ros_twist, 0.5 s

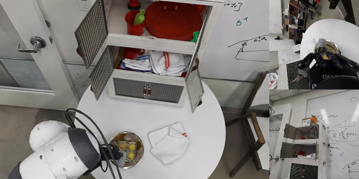R 380 141 152, 14 -79 -60, -32 54 -78, 32. Camera 120 6 1315, 49 10 -87, 21 -98 0

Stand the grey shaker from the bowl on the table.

twist: {linear: {x: -0.001, y: 0.006, z: -0.001}, angular: {x: -0.32, y: 1.64, z: 1.21}}
gripper: {position: 0.000}
